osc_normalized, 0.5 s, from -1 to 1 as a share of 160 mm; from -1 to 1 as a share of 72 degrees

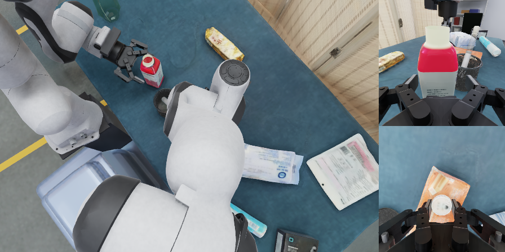R 411 -26 80, 1 2 -100, 33 -94 -1, 36. L 293 222 99, 45 -83 -31, -88 -48 1, 85. Camera 189 -159 969, 11 15 -98, 80 -59 0

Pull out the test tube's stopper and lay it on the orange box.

[-0.002, 0.002, 0.080, 0.003, -0.004, -0.002, -0.37, 0.064, -0.130, 0.494, 0.125, 0.048, -0.136, -0.90]
